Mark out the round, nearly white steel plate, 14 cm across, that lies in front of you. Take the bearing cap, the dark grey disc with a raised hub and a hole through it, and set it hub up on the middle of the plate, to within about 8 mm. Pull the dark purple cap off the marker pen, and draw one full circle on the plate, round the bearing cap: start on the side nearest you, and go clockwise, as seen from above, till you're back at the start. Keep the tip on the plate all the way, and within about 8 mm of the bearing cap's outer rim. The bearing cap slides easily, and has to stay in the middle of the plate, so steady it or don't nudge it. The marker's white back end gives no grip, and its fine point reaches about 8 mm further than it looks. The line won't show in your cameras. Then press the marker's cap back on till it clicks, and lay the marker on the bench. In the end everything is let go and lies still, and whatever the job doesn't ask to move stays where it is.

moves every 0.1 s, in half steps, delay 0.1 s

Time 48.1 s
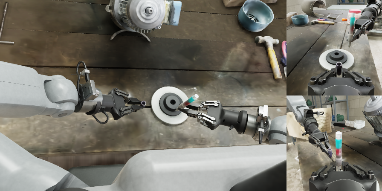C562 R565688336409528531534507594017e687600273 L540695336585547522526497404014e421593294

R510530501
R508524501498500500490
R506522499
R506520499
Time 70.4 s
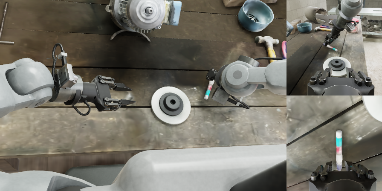C562 R608705376521585548408500540035e664586318 L527673332585547523527498404040e410585266

R498444504
R498452504
R498462502
R498468502
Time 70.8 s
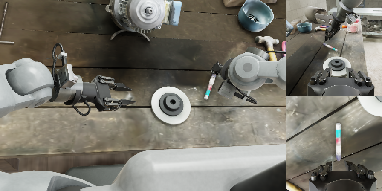C562 R608697376521585548408500540035e667584314 L527673332585547523527498404040e410585266

R500472502
R500476502
R498480502
R498484500
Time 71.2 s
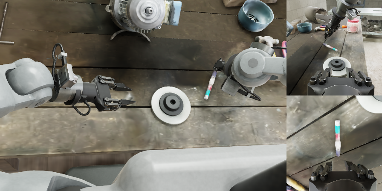C562 R608693377521585548408499540035e668582313 L527673332585547523527498404040e410585266

R498484500
R500484500
R500484502
R500490500e496484502
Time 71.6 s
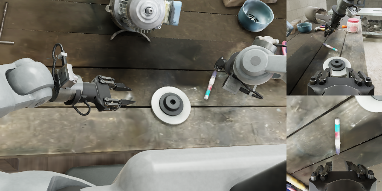C562 R608690377521585549408499540035e668581312 L527673332585547523527498404040e410585266

R498494500e494486503
hold
hold
hold
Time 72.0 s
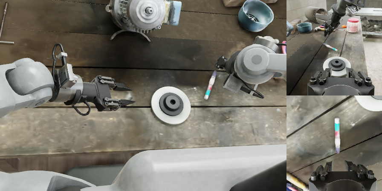C562 R608689377520585549408499540035e668580312 L527673332585547523527498404040e410585266

hold
hold
hold
hold
